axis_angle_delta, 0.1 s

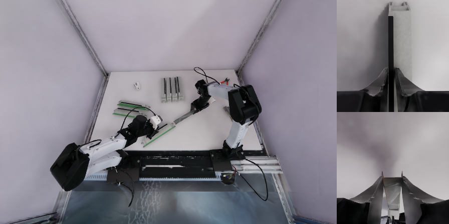R 308 -158 40, 4 11 -99, -87 -48 -9, 25. L 177 104 55, 40 -68 -62, -86 -51 0, 7. Camera -145 29 852, 49 -1 -87, -7 -100 -3

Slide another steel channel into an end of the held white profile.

right position: -0.6 1.7 0.0; rotation: 0.74 0.58 -0.33 0.7; gripper: 0.0
left position: 0.0 0.0 0.0; gripper: 0.0
